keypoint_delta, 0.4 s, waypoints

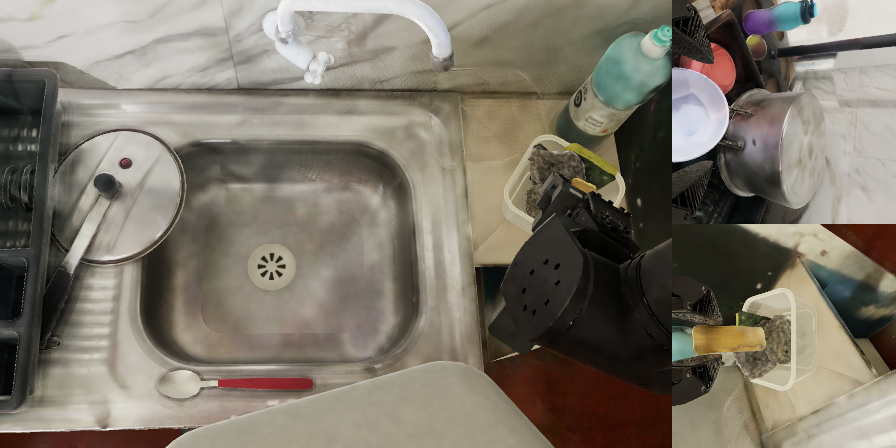R 327 693 274, 37 74 56, -83 0 55, 29. L -459 642 57, -68 32 66, 69 0 72, 92. Camera 992, 4 95 31, 100 -4 0

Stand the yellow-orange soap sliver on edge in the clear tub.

R501551502494500503506501496 L500500500500500500500500500
